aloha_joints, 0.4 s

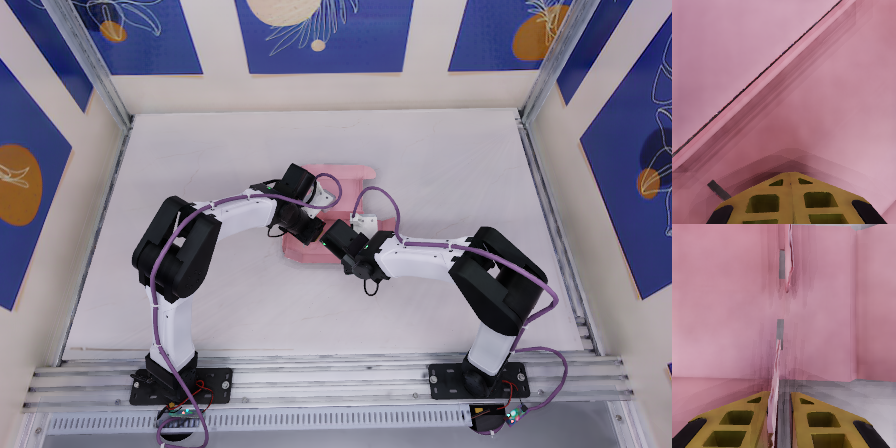R joints 51 100 54 -26 26 47, 283 -82 26, 52 -6 -85, -1 -100 6, 10. L joints -33 114 72 -25 12 8, 354 36 15, 20 -37 -91, -69 -71 14, 0. Camera -179 -11 955, 51 -1 -86, -2 -100 0
[-0.569, 1.991, 1.263, -0.442, 0.215, 0.143, 0.00, 0.882, 1.744, 0.941, -0.447, 0.462, 0.812, 0.11]

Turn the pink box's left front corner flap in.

[-0.571, 1.997, 1.256, -0.478, 0.212, 0.134, 0.00, 0.905, 1.707, 0.877, -0.288, 0.577, 0.825, 0.10]
